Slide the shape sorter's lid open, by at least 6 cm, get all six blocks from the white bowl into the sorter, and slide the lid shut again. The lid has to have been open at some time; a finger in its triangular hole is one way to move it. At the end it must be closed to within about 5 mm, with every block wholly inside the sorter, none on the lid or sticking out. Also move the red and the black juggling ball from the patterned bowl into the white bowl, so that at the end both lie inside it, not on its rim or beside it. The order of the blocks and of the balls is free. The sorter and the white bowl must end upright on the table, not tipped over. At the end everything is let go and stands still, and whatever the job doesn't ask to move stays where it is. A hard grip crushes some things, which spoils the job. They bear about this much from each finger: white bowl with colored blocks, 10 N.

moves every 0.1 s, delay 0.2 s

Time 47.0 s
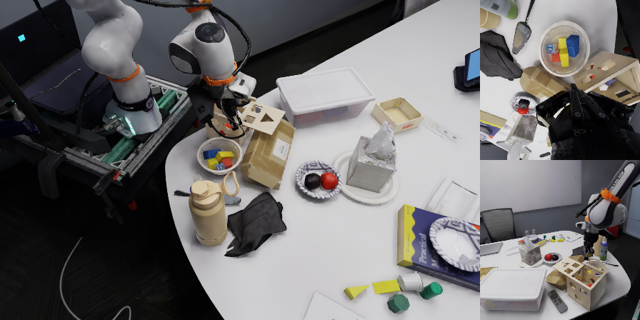C551 R492672416514599508462498593000e406527441

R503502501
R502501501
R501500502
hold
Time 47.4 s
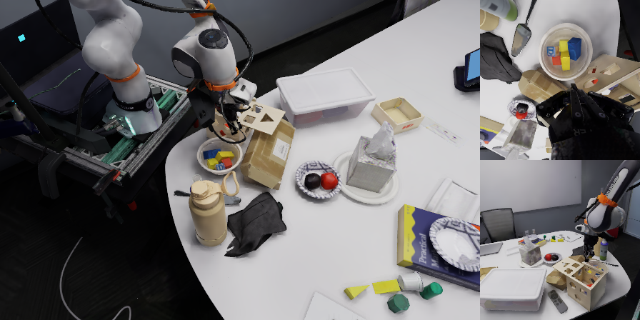C551 R493674416512599507462498592000e410527440

hold
hold
hold
R497500497500499501536
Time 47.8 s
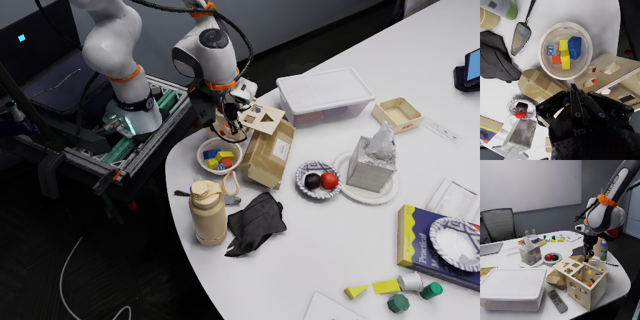C551 R493674416513599507461498592000e410527440

R494499495499498502536
R486500487498495506533
R478501480497492509523
R473508475497490512513
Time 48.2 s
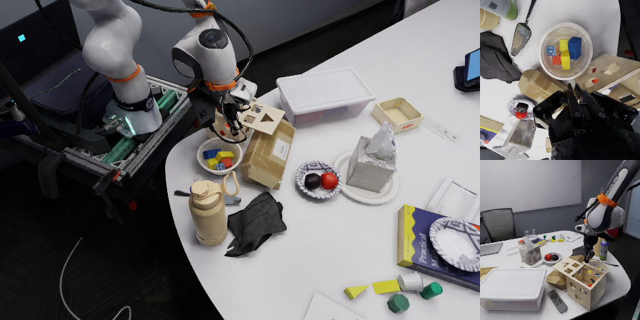C551 R492674416512599507460498592023e411527440

R473513474498491513500
R476516478498491512500
R481518482499492510500
R485518486499493508500
